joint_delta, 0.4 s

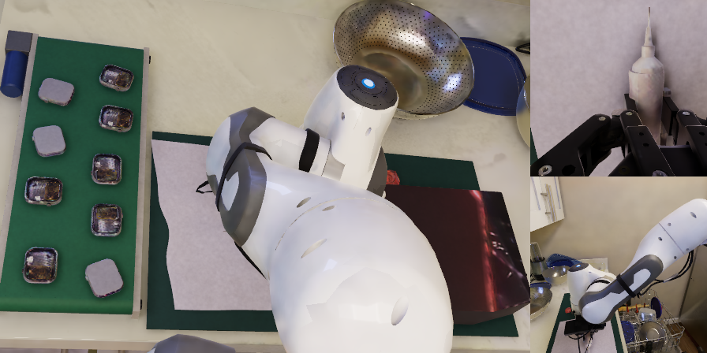R joints 49 24 11 -109 -7 134 70, 547 -316 25, 0 1 -100, 100 -8 0, 27. Camera 145 -9 859, 49 -30 -82, -16 -96 25

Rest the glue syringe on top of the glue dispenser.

R471474498566512412457473
